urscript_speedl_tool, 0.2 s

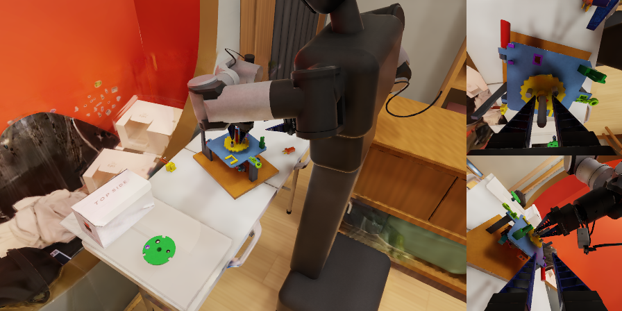R 131 777 1008, -89 -1 -46, -22 -87 44, 33. L 14 799 945, -2 100 0, 79 1 -61, 35. Camera 942, 0 68 73, 100 0 0

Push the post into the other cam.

speedl(in_tool([-0.054, 0.013, -0.094, 0.92, 0.34, -0.87]), a=5) # right
rq_move(170) # right
speedl(in_tool([0.001, 0.005, -0.113, 0.00, 0.00, 0.00]), a=5) # left
rq_move(166) # left
